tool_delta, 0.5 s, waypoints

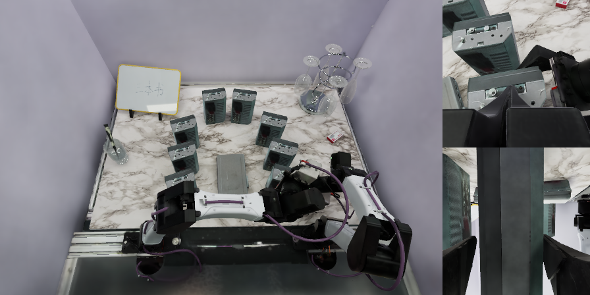R 251 839 337, -67 71 22, -29 2 -96, 80. L 239 754 330, 35 31 89, 91 11 -40, 0. Camera 940, 1 87 50, 100 -1 0

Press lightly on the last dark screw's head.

R478502477498499503501 L569473467498507488500
